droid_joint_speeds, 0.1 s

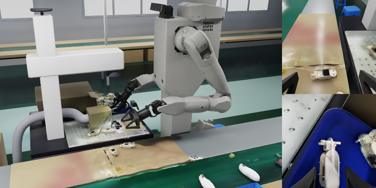R joints 35 -21 3 123 13 -41 12, 363 -259 23, 68 4 -73, 40 -86 33, 42. L joints -32 4 2 -126 4 25 0, 443 232 136, 93 -2 -36, -3 -100 -1, 89. Camera 898 1690 870, -33 -88 -34, -94 35 0

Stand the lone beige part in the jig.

[-0.01, 0.00, 0.01, -0.01, 0.00, 0.00, 0.00, 0.52, 0.00, 0.00, 0.00, 0.00, 0.00, 0.00, 0.00, 0.01]
